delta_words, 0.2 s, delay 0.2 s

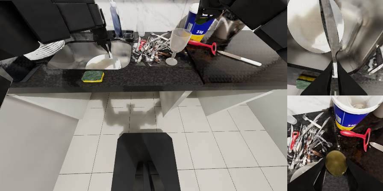R 288 156 529, 7 84 54, 99 1 -15, 44. L -218 306 504, 0 100 7, 95 -2 31, 12. Base. Camera 357, 1 87 50, 100 -1 0

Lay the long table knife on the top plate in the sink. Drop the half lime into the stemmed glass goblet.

R left 30 up 3 near 24 tipnear 3 ccw 3 tipleft 1 close 4 L left 44 down 40 away 5 cw 4 close 5
